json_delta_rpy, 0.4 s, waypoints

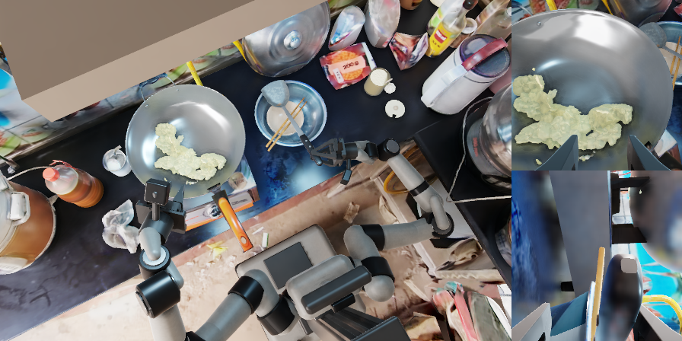R 370 -184 89, 37 93 -3, 8 0 100, 44. L 366 234 438, 67 -56 -50, -64 -77 0, 27. Camera 127 155 1231, 24 -12 -96, -45 -89 0

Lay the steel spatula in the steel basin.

{"right": {"position": {"x": -12.5, "y": -23.1, "z": 6.3}, "rotation": {"roll": 0.2, "pitch": -0.4, "yaw": 0.0}, "grip": 0.50}, "left": {"rotation": {"roll": 0.0, "pitch": 0.0, "yaw": 0.1}, "grip": 0.31}}
